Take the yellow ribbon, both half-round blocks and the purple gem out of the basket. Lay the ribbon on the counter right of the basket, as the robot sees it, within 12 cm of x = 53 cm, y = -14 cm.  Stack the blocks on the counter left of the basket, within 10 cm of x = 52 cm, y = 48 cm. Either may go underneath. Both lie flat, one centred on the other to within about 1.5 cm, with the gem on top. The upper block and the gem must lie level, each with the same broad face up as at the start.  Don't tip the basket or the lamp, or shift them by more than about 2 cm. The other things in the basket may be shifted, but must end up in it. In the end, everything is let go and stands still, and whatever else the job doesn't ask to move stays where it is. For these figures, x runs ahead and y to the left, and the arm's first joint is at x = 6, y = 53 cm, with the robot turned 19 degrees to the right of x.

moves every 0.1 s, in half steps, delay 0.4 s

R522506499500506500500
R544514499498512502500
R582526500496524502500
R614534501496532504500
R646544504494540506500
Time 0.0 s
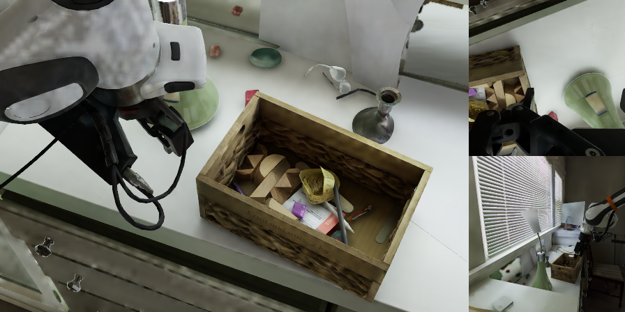C554 R470662377501596529424482562088e376558298

R666552506492546506500
R678558507492548506500
R682562511490548506500
R674560514492546504500
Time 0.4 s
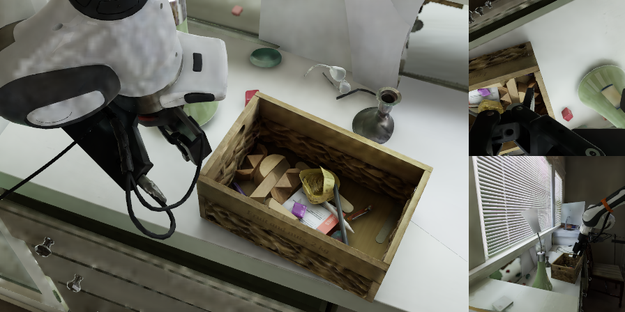C554 R481665376504596528432482571088e383557306

R668558514492544504500
R644550512494538502500
R626542511494532502500
R598530507496524500500
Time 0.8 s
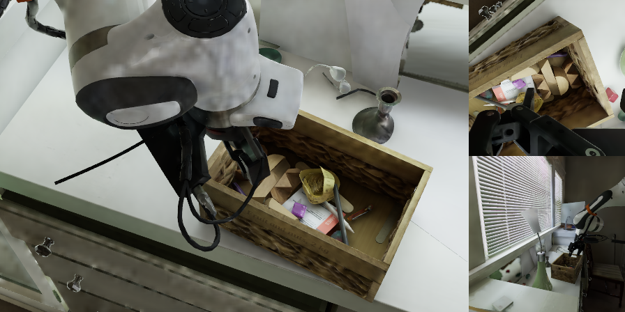C554 R504673376507597525452482586088e399557323

R576520504498520500500
R550508503500514500500
R532502501500510500500
R520496501502506502500
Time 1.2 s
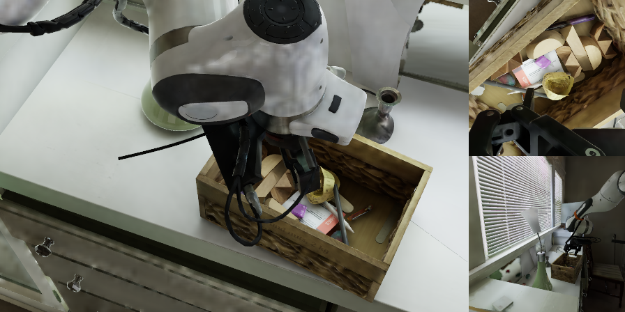C554 R522681377510598520467485593088e412562337

R514496502
R512496502
R510498500
R506498500
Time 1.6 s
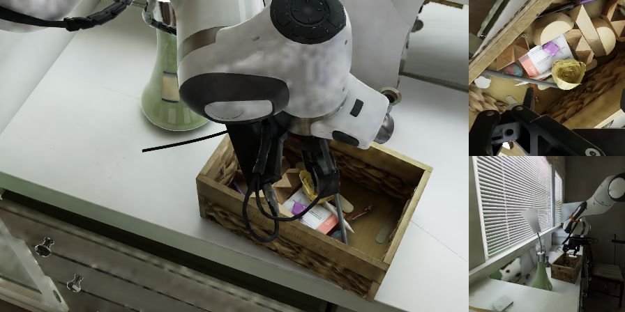C554 R526682377511598518470486594088e416564340

hold
hold
hold
hold
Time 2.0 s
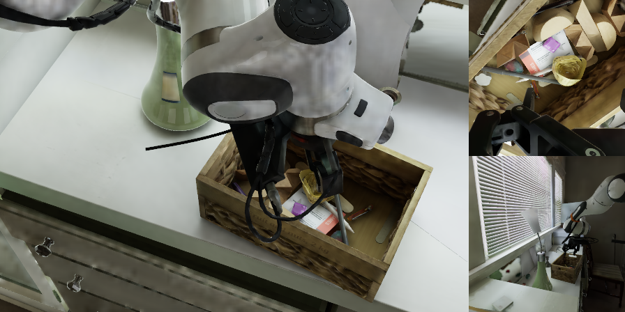C554 R527681377511597519471485595088e416564341

hold
hold
R502526514500504500487
R507554526500508500487
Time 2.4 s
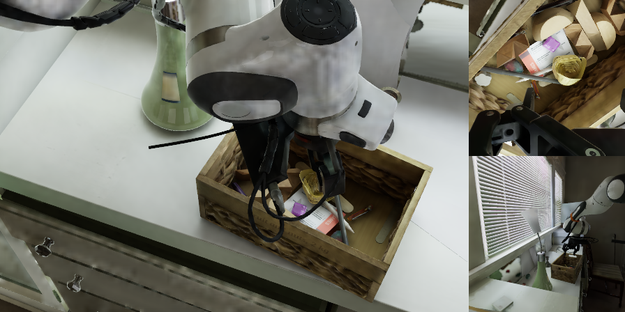C554 R528681377511598519472484595088e417565341

R513578538500512498489
R517570534498510496500
R523578527498506494500
R525578521498504494500
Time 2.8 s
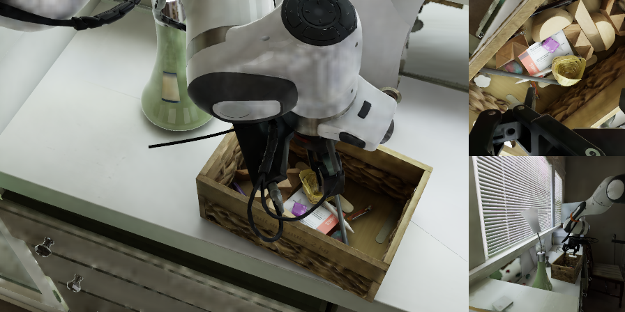C554 R527683378509598520473483595077e418566343

R527576519498502494500
R524562513498500494500
R524554511500498492500
R522544509500498492500
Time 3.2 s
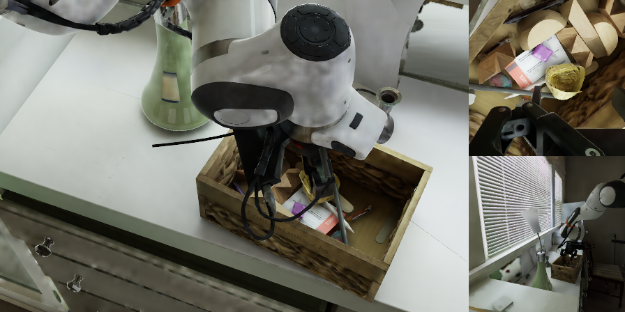C554 R527696384509598519478483596075e423571349

R520532505500496492500
R518526504500496492500
R518522504500494492500
R516520504500494492500
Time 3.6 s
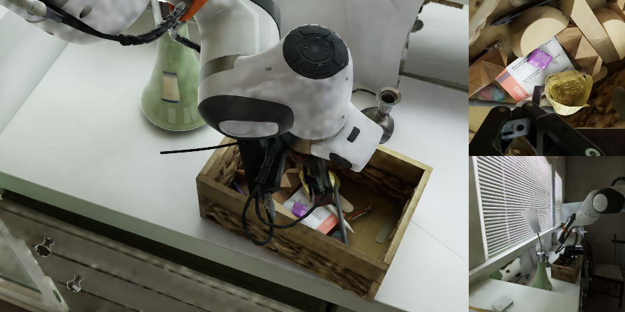C554 R529704385509598518480484597075e427575352

R516518504500494492500
R514518504500494492500
R514516502500494492500
R514514502500494492500
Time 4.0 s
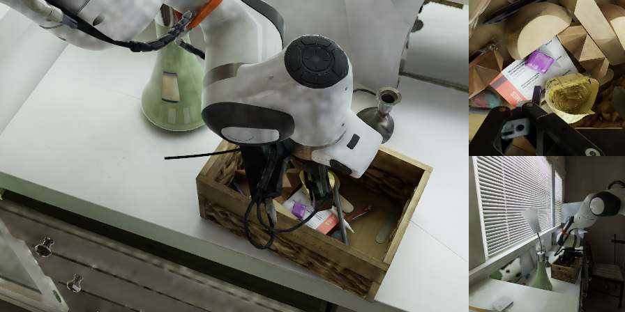C554 R530708386509598518480484597075e429577354

R514512500500496492500
R512510500500496492500
R512506500500494492500
R512504500500494492500
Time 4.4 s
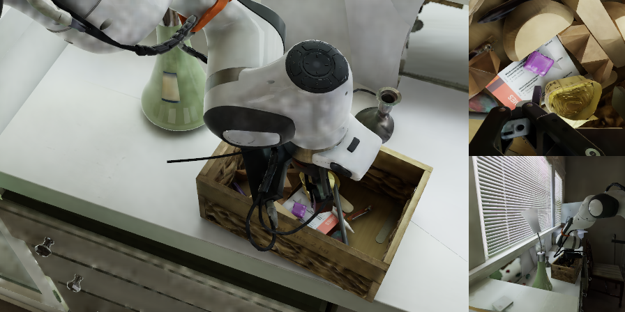C554 R530710387509598518480484597075e430579355

R512502500500494492500
R510500500500494492460
R510500500500494492460
R510500498500496492460
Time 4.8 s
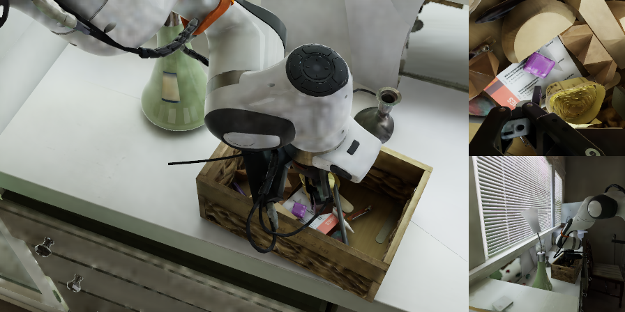C554 R530712387509598518480484597075e431580355

R506500498500496494460
R502500496500498496460
R498500498500498498460
R496500498500500500460
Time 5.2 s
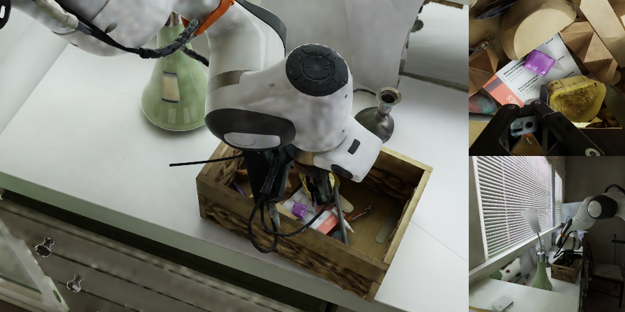C554 R531712387511598518479484596055e431580355

R494500498500500500460
R494500498
R494500498
R494500498
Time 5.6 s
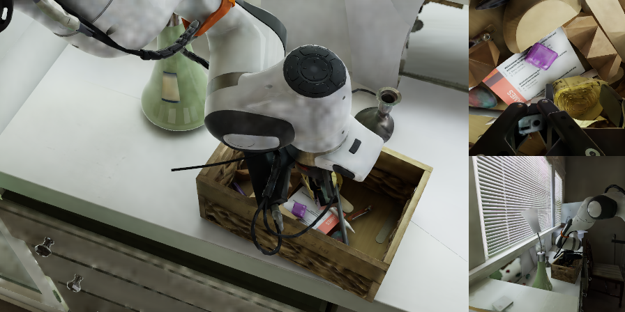C554 R532712387512598518477485596053e431580355

R494500498
R494500498
R494500498
R494500498
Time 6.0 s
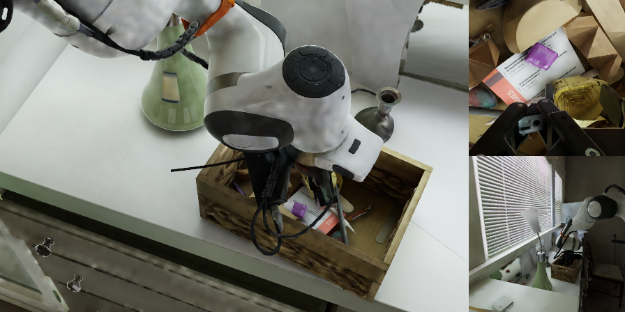C554 R532712387513597518478485596053e431580355

R496500498
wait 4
R496482500
R492466498
R496434494500496500490
R504406490500492500490
R523376475500482500490
R539360463500476498490
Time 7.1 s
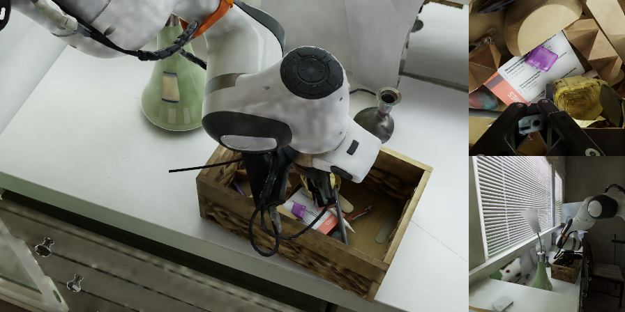C554 R531711386513597518478485596053e430579354

R561358450500468496490
R579366442500464496490
R598390429500460494490
R612414421498458494490
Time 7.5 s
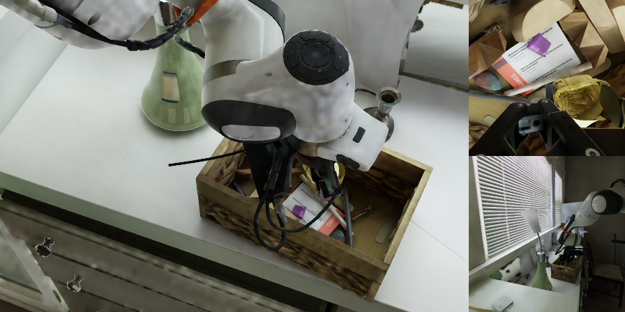C554 R533698385513597521472484594053e428574350

R624442417498458494490
R632464419498458494490
R636488426498460494490
R636502434500460494490
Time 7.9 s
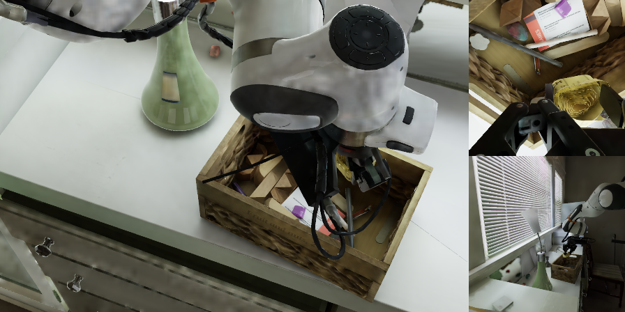C554 R545678373512596526452482586053e429572342

R633520445500460492490
R629534449502460492490
R615568455502460490490
R603598461502458490490
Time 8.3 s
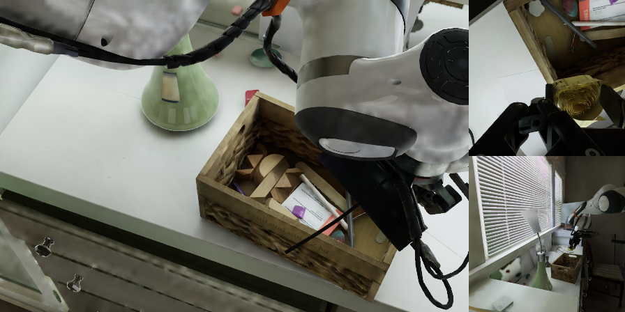C554 R559674361511595529437484576053e437578337

R583626472502460490490
R568640482502464490490
R550634495502474492490
R542622503500484494490
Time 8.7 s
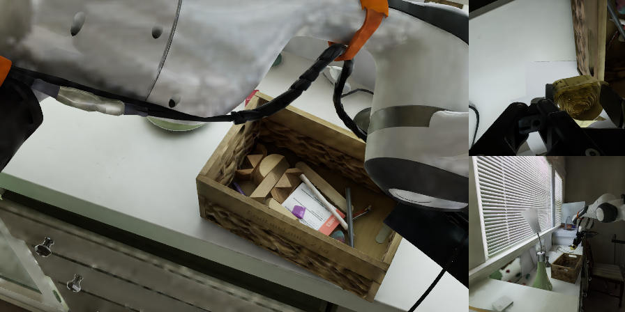C554 R573681351510594532422487562053e449590333

R538594507498492494490
R534572509498496494490
R530550509498498494490
R528536507
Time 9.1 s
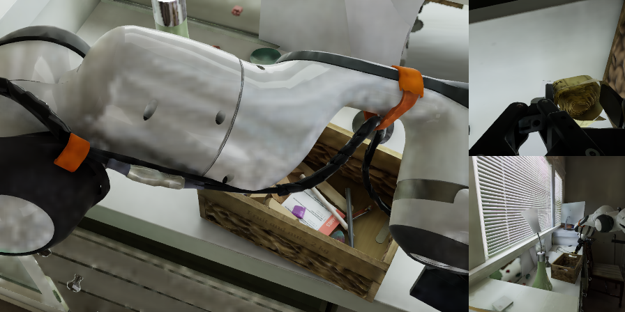C554 R577703348507593535414488549053e458604330

R526526505
R526520503
R524516503
R524514503
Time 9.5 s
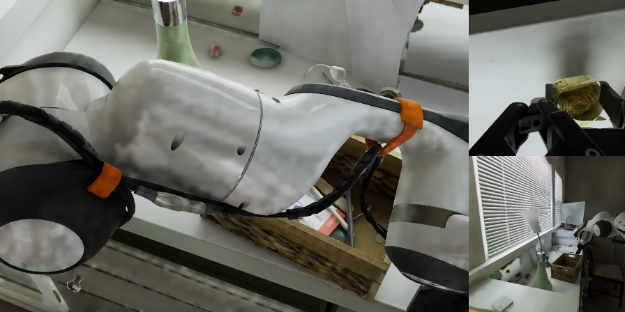C554 R578711348507594535413489548053e460610330

R522510505
R522508505
R522508505500500496521
R522508505500500496521
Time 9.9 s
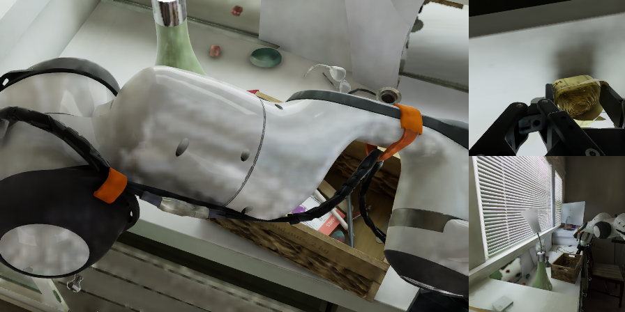C554 R578713348507594535413489548053e461611330

R520508503500500496521
R516504504500500498515
R510500502500500498506
R506496502
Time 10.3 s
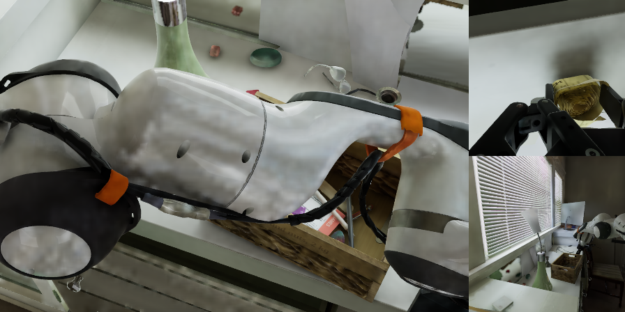C554 R579713348508593535413490548060e461613330

R500496500
R498496500
R496498500
R496498500
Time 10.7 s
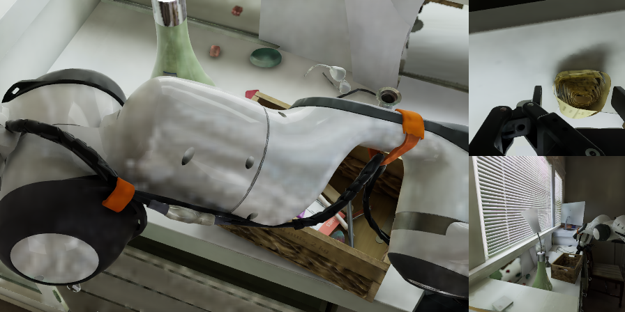C554 R582714349509593535412491547074e462615330

R494500500
R494500500
R494500500
R494500500
R494500500
R494500500
R496500500
R496498500
R496498500
R496498500
R498496500
R498496500
R498496500
R498496500
hold
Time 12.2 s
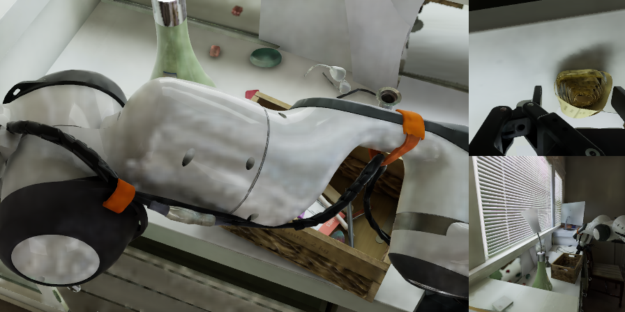C554 R582714349509593535413491548074e462615330

hold
hold
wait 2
R498482492
R496462486
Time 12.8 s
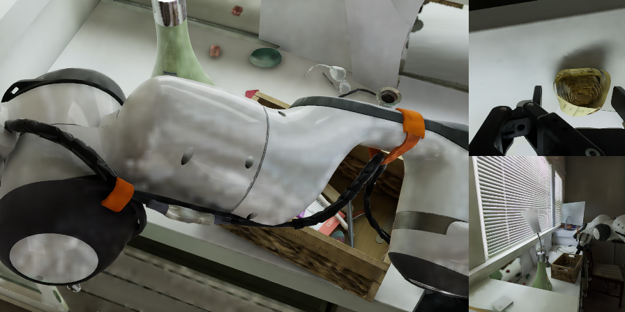C554 R581714349509593535413491548074e461614330

R491428478496494500500
R487400472494490500500
R477376479482472500491
R470362485474454501491
R452376505468440501487
R440396520464434499494
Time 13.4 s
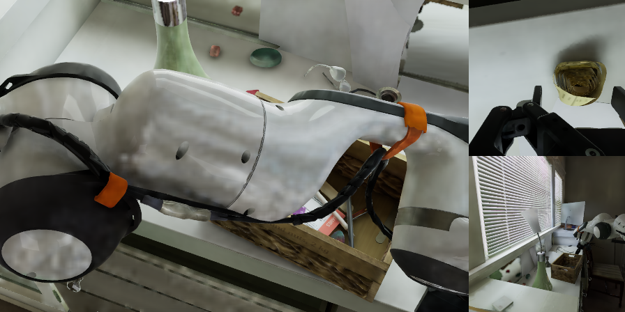C554 R582706348510593535412491547074e460610329

R421430536464430501489
R403458544464430503494
R383482551466428505490
R369494551468428507495
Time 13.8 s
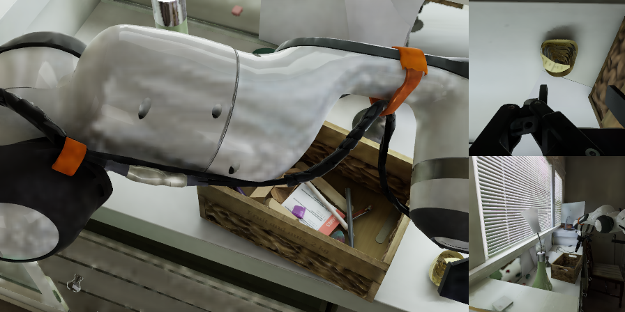C554 R576685349503596527404495527059e456600331

R361500550470428511491
R359502548472428511495
R361506546474428515493
R361512546476428517500
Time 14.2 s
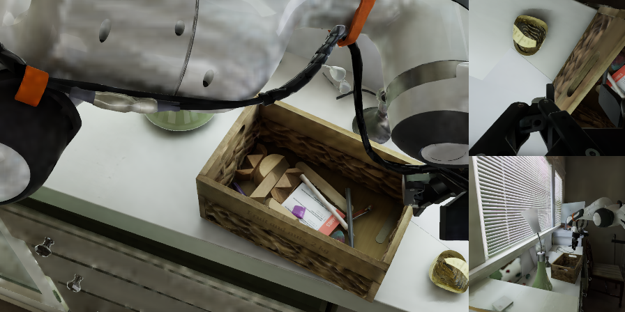C554 R562680360495599511400495494047e448591338

R375522541480432517500
R387528537482436516500
R409530524486446514500
R426526516488454514500
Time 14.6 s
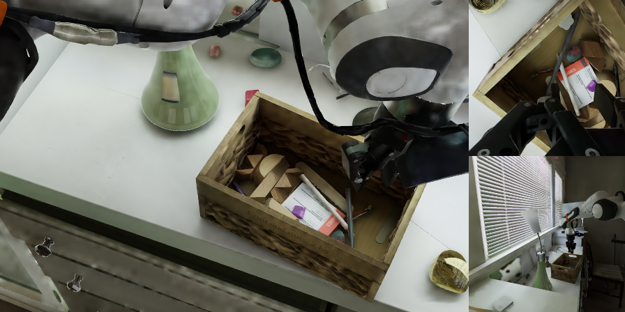C554 R541682371486599496409485461040e440582344

R452518505492464510500
R470508499494472506500
R490500490494482502500
R502494488496488500500
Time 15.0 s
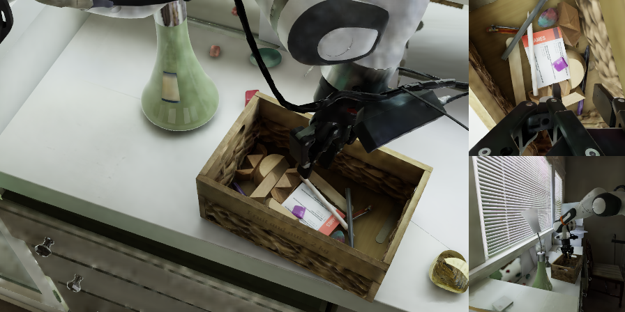C554 R524688379480597484424475440040e434579348

R508490488496490500500
R512490488498492500500
R512490488498492498500
R512492488498494498500
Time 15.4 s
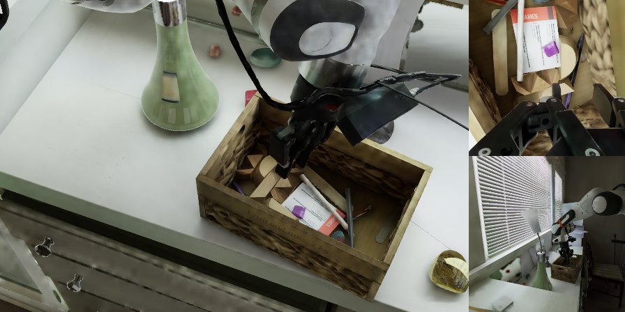C554 R519690380478596481431471434040e433578349

R512492490
R508494492
R506498494
R504500498
